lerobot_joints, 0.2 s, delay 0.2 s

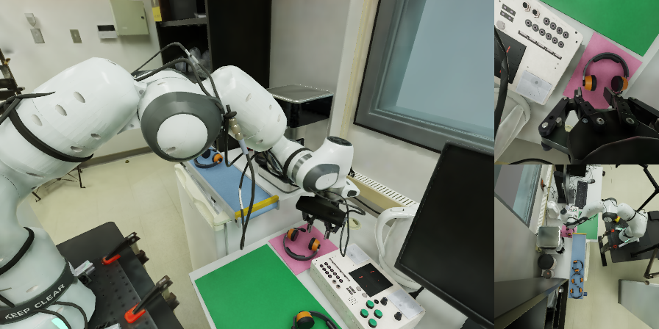R joints -24 58 7 -78 -7 135 -26, 684 -225 88, 0 3 -100, -22 97 2, 50. Camera 106 -503 697, 59 64 -50, 73 -68 -1
{"j1.pos": -24.3, "j2.pos": 57.9, "j3.pos": 7.3, "j4.pos": -78.0, "j5.pos": -7.2, "j6.pos": 134.6, "j7.pos": -26.2, "grip.pos": 58}

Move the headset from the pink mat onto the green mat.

{"j1.pos": -23.8, "j2.pos": 58.2, "j3.pos": 6.9, "j4.pos": -77.6, "j5.pos": -8.3, "j6.pos": 134.5, "j7.pos": -25.4, "grip.pos": 57}
